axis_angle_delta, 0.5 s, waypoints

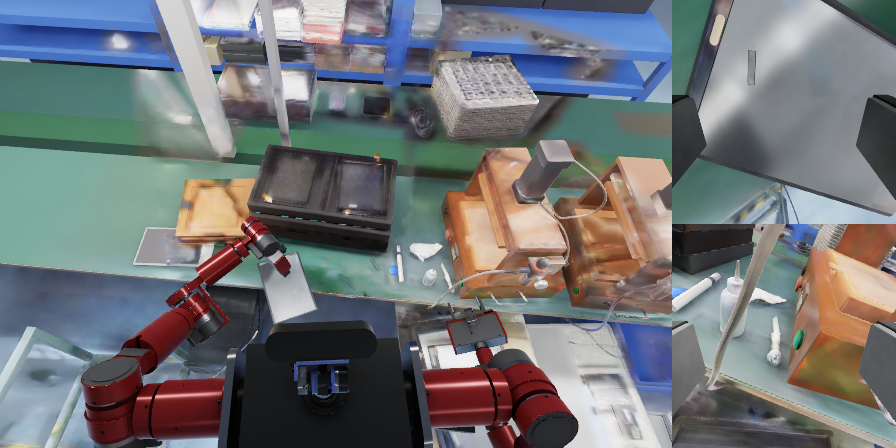R 299 -439 133, 95 0 -33, 11 -95 30, 78. L 496 162 64, 2 -16 -99, -74 -67 9, 78. Camera -104 -15 1253, 54 -3 -84, -4 -100 0

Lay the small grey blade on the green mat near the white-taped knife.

right gripper: 7.7
left position: 3.5 -1.8 -1.8; rotation: 0.24 -0.72 -0.65 7.0
